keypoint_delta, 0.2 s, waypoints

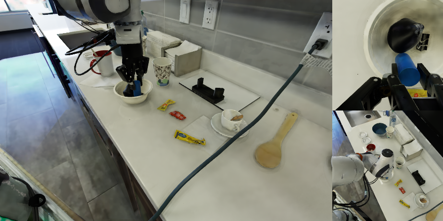R -112 312 530, -1 100 -1, 60 1 80, 30. Camera 393, 0 64 77, 100 0 0

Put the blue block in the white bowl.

R501517504521501526485500478
